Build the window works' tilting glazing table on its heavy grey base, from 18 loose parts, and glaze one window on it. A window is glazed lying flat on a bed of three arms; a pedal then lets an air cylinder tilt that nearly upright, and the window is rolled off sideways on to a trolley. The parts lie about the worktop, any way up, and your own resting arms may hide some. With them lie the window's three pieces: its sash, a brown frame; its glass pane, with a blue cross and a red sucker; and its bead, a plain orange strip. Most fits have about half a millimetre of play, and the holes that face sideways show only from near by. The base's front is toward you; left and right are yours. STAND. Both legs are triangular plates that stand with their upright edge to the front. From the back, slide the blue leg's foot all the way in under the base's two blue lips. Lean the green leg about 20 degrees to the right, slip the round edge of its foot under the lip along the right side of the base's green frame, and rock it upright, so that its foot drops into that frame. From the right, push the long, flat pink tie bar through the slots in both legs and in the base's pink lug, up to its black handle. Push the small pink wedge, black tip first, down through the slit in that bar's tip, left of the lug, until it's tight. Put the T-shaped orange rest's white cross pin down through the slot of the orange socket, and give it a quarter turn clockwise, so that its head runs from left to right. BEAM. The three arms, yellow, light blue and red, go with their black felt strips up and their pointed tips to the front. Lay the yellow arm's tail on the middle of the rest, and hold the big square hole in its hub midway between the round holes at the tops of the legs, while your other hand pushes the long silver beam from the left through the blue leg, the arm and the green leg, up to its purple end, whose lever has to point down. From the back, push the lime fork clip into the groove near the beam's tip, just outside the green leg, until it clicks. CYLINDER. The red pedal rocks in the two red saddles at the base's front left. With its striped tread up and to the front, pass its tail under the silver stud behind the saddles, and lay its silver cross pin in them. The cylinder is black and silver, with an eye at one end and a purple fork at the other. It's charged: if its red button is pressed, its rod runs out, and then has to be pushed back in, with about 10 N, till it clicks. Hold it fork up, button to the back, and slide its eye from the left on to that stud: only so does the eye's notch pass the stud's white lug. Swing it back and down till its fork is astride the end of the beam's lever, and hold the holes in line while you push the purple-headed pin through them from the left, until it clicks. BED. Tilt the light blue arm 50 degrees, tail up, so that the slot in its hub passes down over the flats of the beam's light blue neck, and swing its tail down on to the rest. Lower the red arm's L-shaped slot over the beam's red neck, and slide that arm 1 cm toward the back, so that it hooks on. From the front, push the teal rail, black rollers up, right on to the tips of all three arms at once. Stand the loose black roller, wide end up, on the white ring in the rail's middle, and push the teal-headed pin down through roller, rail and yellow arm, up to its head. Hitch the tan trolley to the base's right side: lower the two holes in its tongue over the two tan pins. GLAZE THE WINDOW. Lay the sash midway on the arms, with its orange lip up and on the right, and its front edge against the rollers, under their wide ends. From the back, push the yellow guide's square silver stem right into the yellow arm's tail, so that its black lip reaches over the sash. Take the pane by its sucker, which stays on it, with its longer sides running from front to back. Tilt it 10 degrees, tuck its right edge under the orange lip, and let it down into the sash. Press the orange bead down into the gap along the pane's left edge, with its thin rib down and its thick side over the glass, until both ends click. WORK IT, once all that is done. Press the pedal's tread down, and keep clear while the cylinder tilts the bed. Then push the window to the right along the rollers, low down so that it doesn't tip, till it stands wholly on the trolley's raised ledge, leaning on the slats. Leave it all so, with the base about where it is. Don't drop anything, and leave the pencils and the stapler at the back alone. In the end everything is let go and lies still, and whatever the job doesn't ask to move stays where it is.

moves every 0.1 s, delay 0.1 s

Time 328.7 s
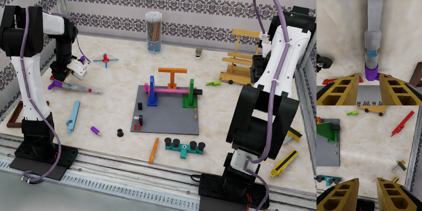C543 R569625411504591542600499494025 L393675477474596505476498403029

L492490501505500503500
L493491502505500503500
L494491502505500502500
L495490502505500502500
